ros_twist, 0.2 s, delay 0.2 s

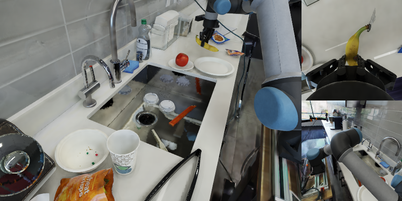R 507 -630 68, 0 0 -100, -33 -94 0, 35. Camera 292 603 512, 33 -72 -61, -89 -46 5

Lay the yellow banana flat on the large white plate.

twist: {linear: {x: -0.101, y: 0.121, z: 0.011}, angular: {x: 0.02, y: -0.01, z: 0.94}}
gripper: {position: 0.035}
